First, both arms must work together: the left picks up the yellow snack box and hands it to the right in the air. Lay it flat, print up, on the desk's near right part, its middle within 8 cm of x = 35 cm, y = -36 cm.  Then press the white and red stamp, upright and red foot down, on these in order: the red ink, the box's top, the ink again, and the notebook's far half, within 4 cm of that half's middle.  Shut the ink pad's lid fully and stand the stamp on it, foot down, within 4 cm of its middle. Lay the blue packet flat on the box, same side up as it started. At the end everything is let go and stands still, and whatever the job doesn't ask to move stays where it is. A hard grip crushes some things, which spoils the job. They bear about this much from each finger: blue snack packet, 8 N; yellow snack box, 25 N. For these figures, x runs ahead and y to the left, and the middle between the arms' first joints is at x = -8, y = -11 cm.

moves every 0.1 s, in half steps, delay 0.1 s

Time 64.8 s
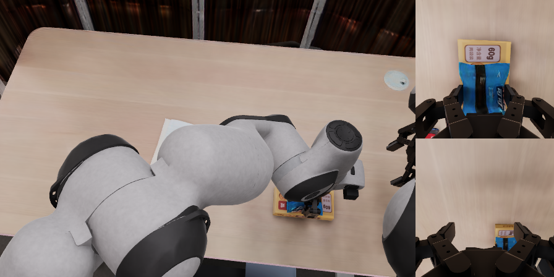C561 R609714353466594503490499401085e569589271 L562738340500600500490500400057e476611290

hold
hold
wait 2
L500500500500500500527
L500500500500500500527
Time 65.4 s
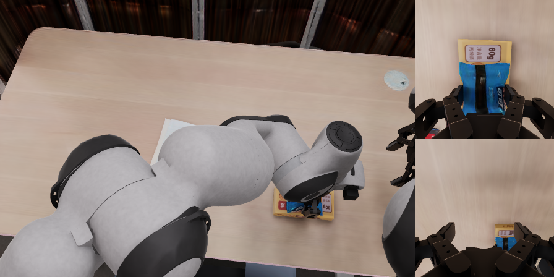C561 R609714353466594503490499401085e569589271 L562738340500600500491500400059e476611290

L500500500500500500524
L502500500500500500515
L502500500500500500505
hold
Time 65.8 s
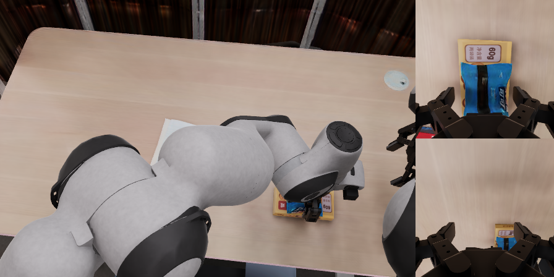C561 R609714353466594503490499401085e569589271 L562738340500600500491500400085e476611290

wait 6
L500490500
L500480500
L498442500
L498410498
L498388496
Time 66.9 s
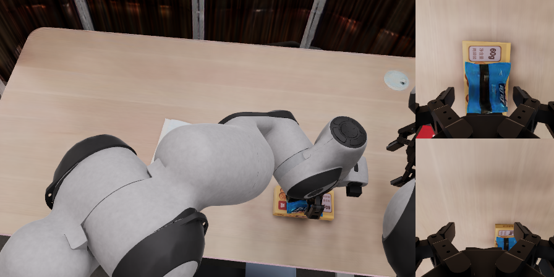C561 R609714353466594503490499401085e569589271 L563731341500600501491501400085e475608288

L495390494
L497406494
L498416496
L500454498
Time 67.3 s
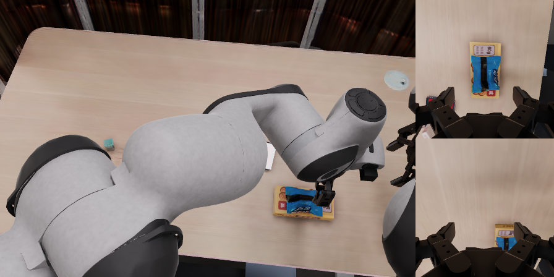C561 R609714353466594503490499401085e569589271 L563709341500600501491501400085e469600283

L500488498
L500510498
L502504498
L500496498
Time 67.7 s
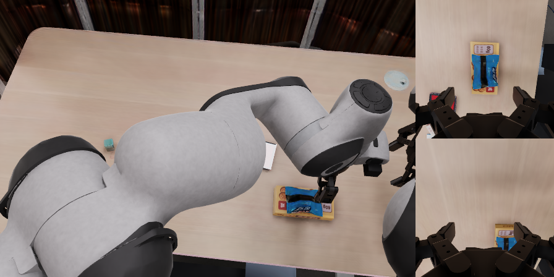C561 R609714353466594503490499401085e569589271 L563706341500600500491500400085e468598282

hold
L498504498
hold
hold
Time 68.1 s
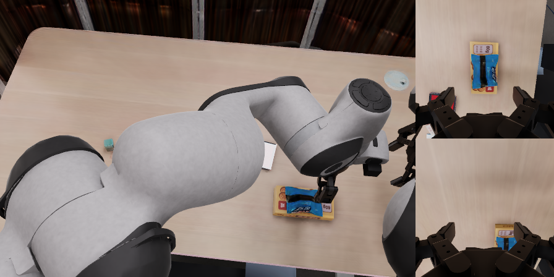C561 R609714353466594503490499401085e569589271 L562706340500600500491500400085e468598282

hold
hold
hold
hold
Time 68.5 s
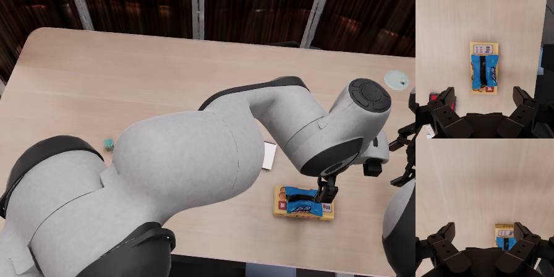C561 R609714353466594503490499401085e569589271 L562706340500600500491500400085e468598282

hold
hold
hold
hold
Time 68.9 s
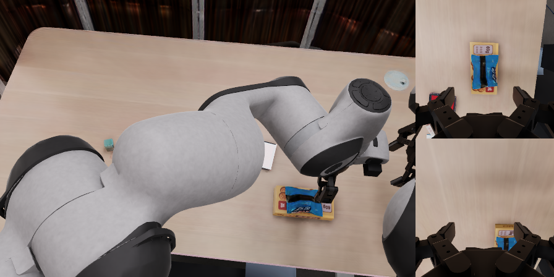C561 R609714353466594503490499401085e569589271 L562706340500600500491500400085e468598282

hold
hold
hold
hold
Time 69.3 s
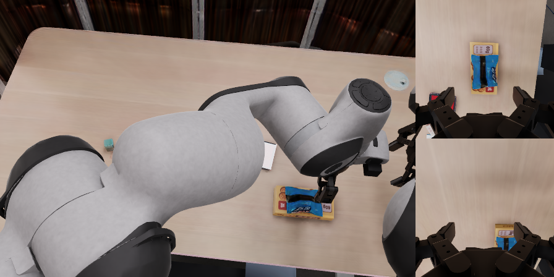C561 R609714353466594503490499401085e569589271 L562706340500600500491500400085e468598282

done
